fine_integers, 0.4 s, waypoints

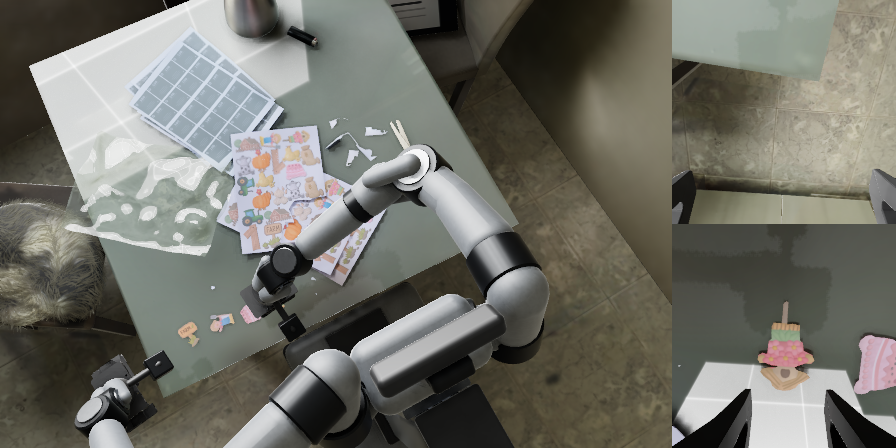R 242 170 56, -1 0 -100, -12 99 0, 36. L 192 500 108, 0 0 -100, -99 -15 0, 87. Camera 33 128 1391, 21 -11 -97, -46 -89 0
24211,17040,5560,1808,-31298,30,3625,19157,50008,10783,23797,-20510,-22,8664

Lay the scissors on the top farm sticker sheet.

24678,16929,7359,1602,-31388,104,3567,19153,50011,10782,23800,-20505,-38,8772
